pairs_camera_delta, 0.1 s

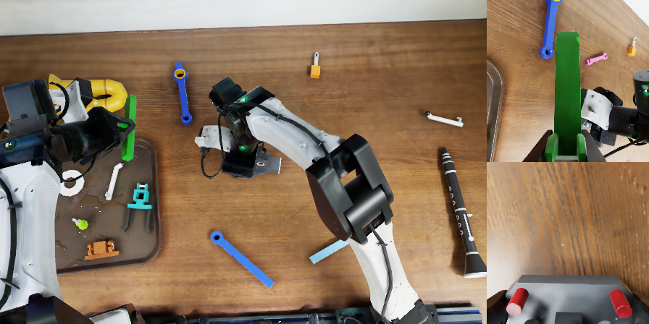R -12 -4 938, -13 38 92, 16 -90 40, 77. L -217 -64 741, 45 -27 85, 74 -44 -52, 18. Camera 890, 0 -36 -93

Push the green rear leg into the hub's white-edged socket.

R: position x=+0 y=-25 z=+1 rotation rx=+1.5 ry=+5.1 rz=+13.4 grip=-13 | L: position x=+0 y=+0 z=+0 rotation rx=+0.0 ry=+0.0 rz=-0.1 grip=-13
